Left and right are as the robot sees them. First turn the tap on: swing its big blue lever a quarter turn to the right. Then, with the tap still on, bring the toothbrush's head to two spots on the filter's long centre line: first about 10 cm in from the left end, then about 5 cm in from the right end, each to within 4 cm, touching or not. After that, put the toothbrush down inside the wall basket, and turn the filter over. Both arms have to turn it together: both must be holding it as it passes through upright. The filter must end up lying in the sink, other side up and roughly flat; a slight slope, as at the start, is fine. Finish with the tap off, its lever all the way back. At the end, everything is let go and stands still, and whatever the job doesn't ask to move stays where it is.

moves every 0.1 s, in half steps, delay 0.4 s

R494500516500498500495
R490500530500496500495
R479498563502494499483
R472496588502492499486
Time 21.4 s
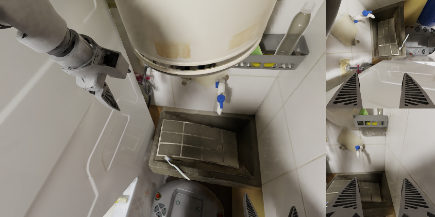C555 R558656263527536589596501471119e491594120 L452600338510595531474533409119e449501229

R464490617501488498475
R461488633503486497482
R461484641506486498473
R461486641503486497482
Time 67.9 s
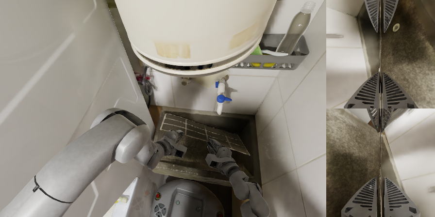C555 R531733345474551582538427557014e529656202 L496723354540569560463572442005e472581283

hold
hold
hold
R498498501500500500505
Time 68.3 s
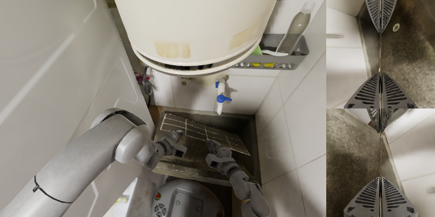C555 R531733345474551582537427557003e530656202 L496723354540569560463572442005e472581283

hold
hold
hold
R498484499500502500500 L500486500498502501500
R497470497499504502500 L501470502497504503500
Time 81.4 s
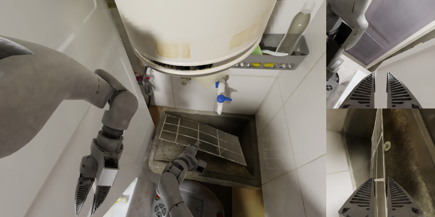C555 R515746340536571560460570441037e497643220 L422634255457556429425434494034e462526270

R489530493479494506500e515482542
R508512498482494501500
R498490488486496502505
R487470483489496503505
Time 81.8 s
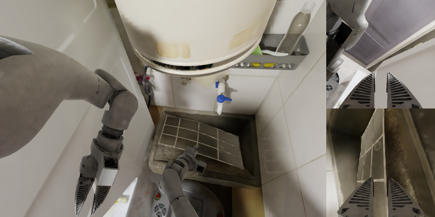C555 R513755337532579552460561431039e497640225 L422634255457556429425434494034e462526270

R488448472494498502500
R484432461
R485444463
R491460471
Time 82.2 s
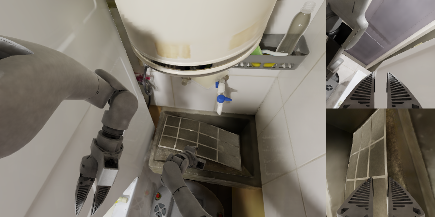C555 R511753335528586543462551423043e501640228 L422634255457556429425434494034e462526270

R497482482
R502500491
R500506494
R498506492
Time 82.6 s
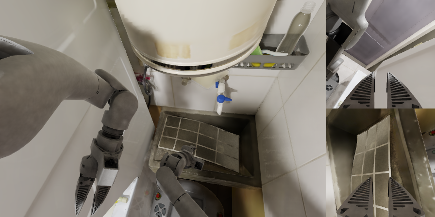C555 R508740330528586542462550422043e507647222 L422634255457556429425434494034e462526270

R498506492
R498506492
R498506494
R499504496
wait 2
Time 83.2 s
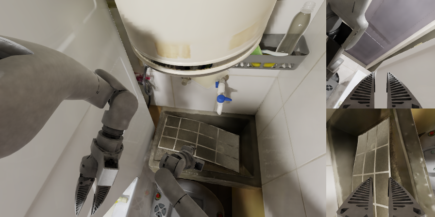C555 R508740329528586542462550422043e509648221 L422634255457556429425434494034e462526270

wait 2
R507486494507494496500
R515470489516486491500
R535454479530478481495
R546442472538472474495e571542368
R550436466536470468491e567528369
R543440462529468466491
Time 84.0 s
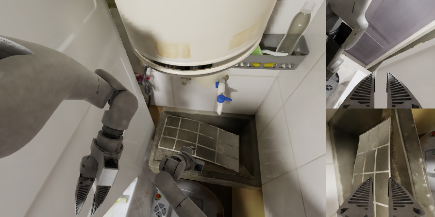C555 R508738329528584546466554423043e512650216 L422634255457556429425434494034e462526270

R545432476523470460491
R553424488519474452492e555496446
R551424497513478446491e535496462
R542432494506482444492
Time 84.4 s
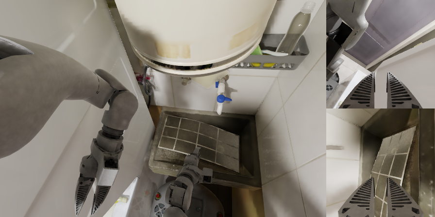C555 R516724325530563571493576435032e526656196 L422634255457556429425434494034e462526270

R540430502502484445491
R543424512502486443494
R543422516501488441500e506498477
R539426518499490440500e495498470
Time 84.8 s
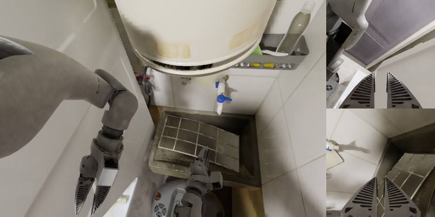C555 R525708323534542584532579447017e537656185 L422634255457556429425434494034e462526270

R525444505493490443495
R534434510495492443495
R538426516497494440500e506496479
R534428517495494441500e510496484
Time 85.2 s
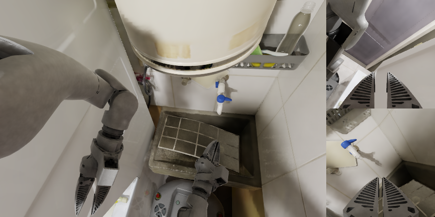C555 R535691326541524588566558453008e543655183 L422634255457556429425434494034e462526270

R531424526491494442500
R535414533491496442500
R538398555489504451500e491506534
R530396572485512463500e455516559
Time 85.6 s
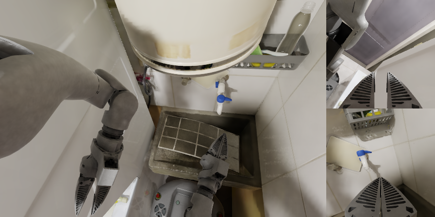C555 R543674329544507590588519456000e545654181 L422634255457556429425434494034e462526270

R510418583477510492500
R507428592475506514500
R505448584473490527500e433500602
R505470572471480536500e437492596
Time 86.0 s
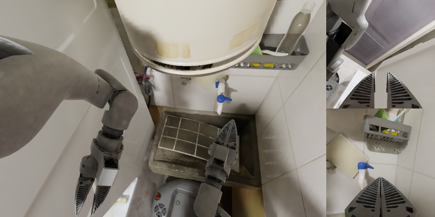C555 R550657339547501588587483454000e544654187 L422634255457556429425434494034e462526270

R497500553469474543500
R499498551473472542500
R505504551483480526500
R505514553490486516500
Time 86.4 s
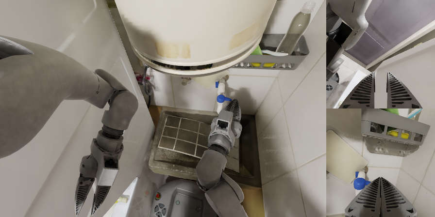C555 R553650355541528587591489461000e535654206 L422634255457556429425434494034e462526270

R509528552494494508500
R515530550
R508522527
R505512503e517504488
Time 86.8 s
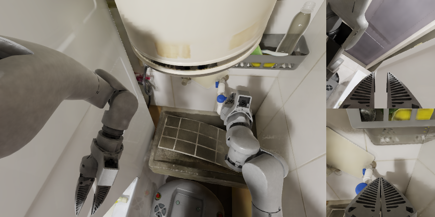C555 R554652363521547586597504475000e533650222 L422634255457556429425434494034e462526270

R494508479e511510476
R487508462
R476508455
R470510455
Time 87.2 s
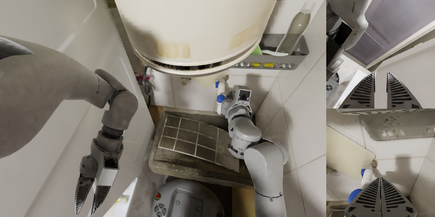C555 R555657370519548586597506476000e536649225 L422634255457556429425434494034e462526270

R470512457499492498500
R471510459503486495500
R473508460503486495500
R478506463503490497500
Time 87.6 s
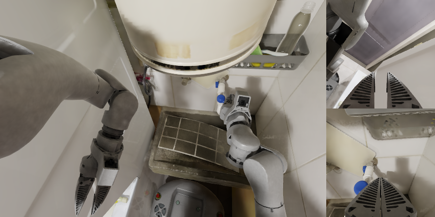C555 R553657364519548586597505475000e537651220 L422634255457556429425434494034e462526270

R484504474502494499500
R490502482e515502481
R493500492e512500492
hold
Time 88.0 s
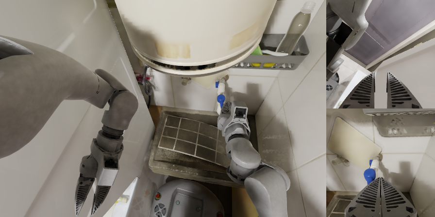C555 R547658356514546588598503483000e540653211 L422634255457556429425434494034e462526270

hold
hold
hold
hold
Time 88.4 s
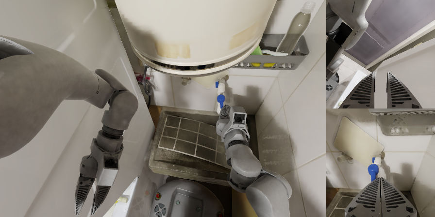C555 R545659352512546588599503485000e542654207 L422634255457556429425434494034e462526270

hold
R501498502
R498498501
hold
R496500501
R496500501
R497498503
R497498503
R497498503
Re509498502
R496498501e509498502
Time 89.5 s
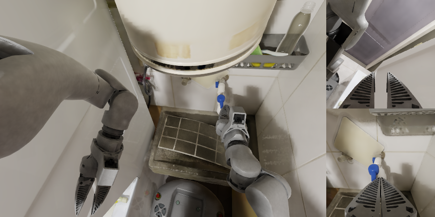C555 R545659353512545588599503485000e542654207 L422634255457556429425434494034e462526270

R500500500
hold
hold
hold
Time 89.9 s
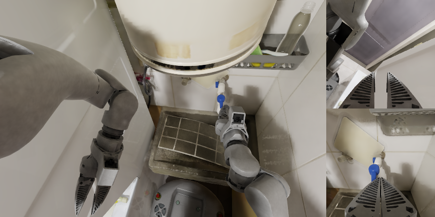C555 R544659353513545588599503484000e542654207 L422634255457556429425434494034e462526270

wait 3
R503498497
R508498491
R510494476
R505494463
R497498449498502499510
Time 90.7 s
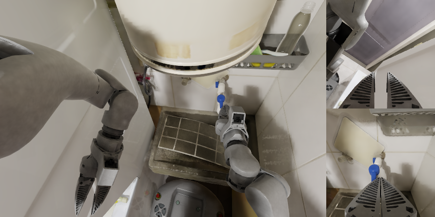C555 R544659353512545588599503485000e543654206 L422634255457556429425434494034e462526270

R490500438498502499510
R478502435499500498530
R474504435499500498524
R482506447498500499524
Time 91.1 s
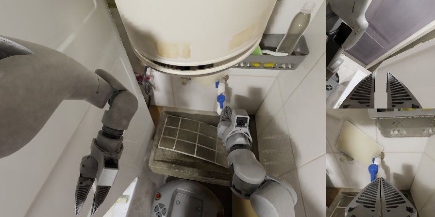C555 R545657346512545588599503485003e543654201 L422634255457556429425434494034e462526270

R488506460498500499514
R496504478500502500507
R502504491
R506500498
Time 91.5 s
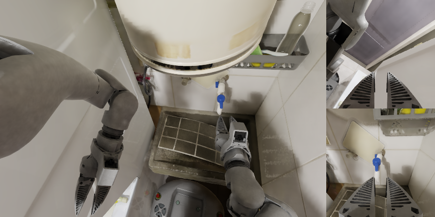C555 R540656335512545588599503485038e540656193 L422634255457556429425434494034e462526270

R506500498
R506500498
R506498500
hold
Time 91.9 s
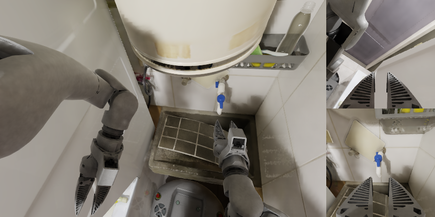C555 R539657332512545588599504485044e539656189 L422634255457556429425434494034e462526270

hold
hold
hold
hold
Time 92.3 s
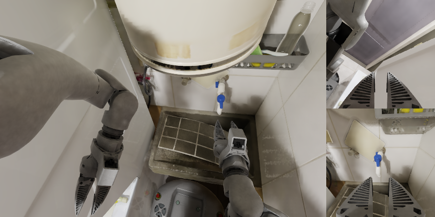C555 R539657332512545588599503485044e539656189 L422634255457556429425434494034e462526270

hold
hold
hold
hold
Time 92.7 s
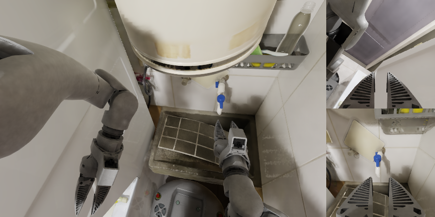C555 R540657332513545588599503484044e539656189 L422634255457556429425434494034e462526270

hold
hold
hold
hold
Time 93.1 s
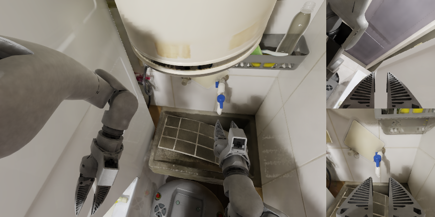C555 R540657332513545588599503484044e539656189 L422634255457556429425434494034e462526270

hold
hold
hold
hold
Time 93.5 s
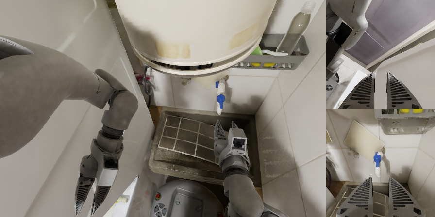C555 R540657332513545588599503484044e539656189 L422634255457556429425434494034e462526270

done
